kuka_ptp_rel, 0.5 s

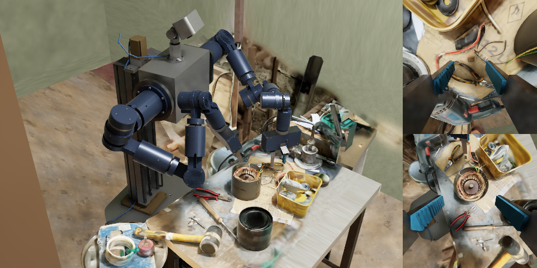R joints 157 -104 48 114 57 -129 -142, 396 -122 222, 24 35 -90, 83 -56 0, 81. L joints -141 -114 145 -61 -32 108 -21, 518 84 79, 0 0 -100, -68 -74 0, 50. Torso joints 498. Base. Head 5 58. Camera 944 -1457 1295, -38 73 -56, 89 46 0

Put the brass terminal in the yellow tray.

R: GRIP(80.2)
L: PTP_REL {A1 10.74, A2 7.91, A3 4.16, A4 -22.42, A5 6.11, A6 -0.92, A7 -5.03}
L: GRIP(29.5)
SET_base({forward 0.0, left 0.0, turn_left -0.06})
